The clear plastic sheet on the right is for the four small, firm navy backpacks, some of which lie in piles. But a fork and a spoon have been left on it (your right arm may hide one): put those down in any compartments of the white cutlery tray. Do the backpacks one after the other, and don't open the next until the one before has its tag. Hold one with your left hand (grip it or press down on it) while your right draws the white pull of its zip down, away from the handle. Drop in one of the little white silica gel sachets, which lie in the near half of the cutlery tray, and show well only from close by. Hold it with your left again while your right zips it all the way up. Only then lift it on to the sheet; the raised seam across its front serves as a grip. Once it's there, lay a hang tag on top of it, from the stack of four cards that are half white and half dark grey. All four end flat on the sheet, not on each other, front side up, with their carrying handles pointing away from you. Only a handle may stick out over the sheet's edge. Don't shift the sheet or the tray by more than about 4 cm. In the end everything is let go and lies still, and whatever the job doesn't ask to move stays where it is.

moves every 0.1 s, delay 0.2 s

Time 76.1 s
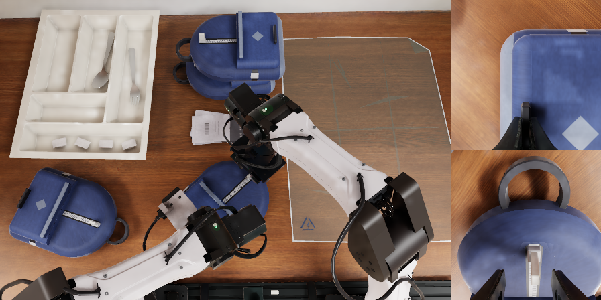C571 R512703305485598487568500427035 L477704277472590533574498567006

R504508496
R504508496
R504508497
R504506497
R503504499
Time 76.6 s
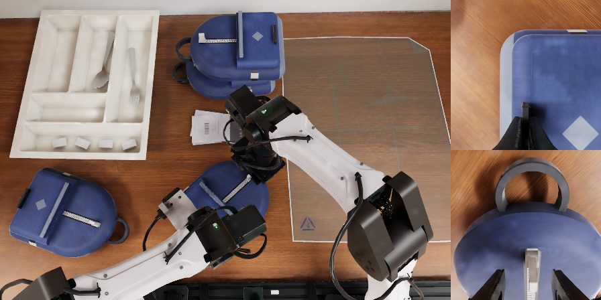C571 R512704305486598486568499427035 L477704277472590533574498567006

R502502500
hold
hold
R501500501500500500466
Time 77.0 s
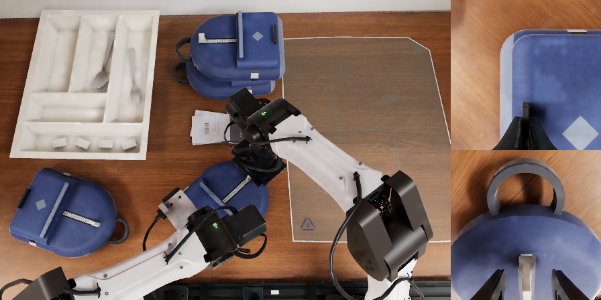C571 R513706304486598485568498427035 L477704277472590533574498567006

R501500501500500500466
R501500500500500500488
R501500499500500500495
R501500499500500500495
